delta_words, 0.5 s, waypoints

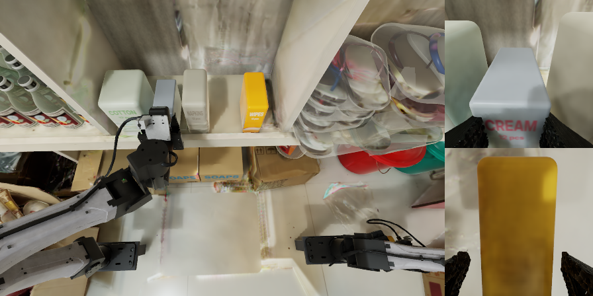R 669 942 -48, 28 95 11, 32 1 -95, 93. L -148 463 297, -3 15 99, 100 1 3, 44. Camera 1038, 1 92 40, 100 -1 0

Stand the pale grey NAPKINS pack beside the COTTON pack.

R left 1 close 61 L near 1 tipaway 0 open 25
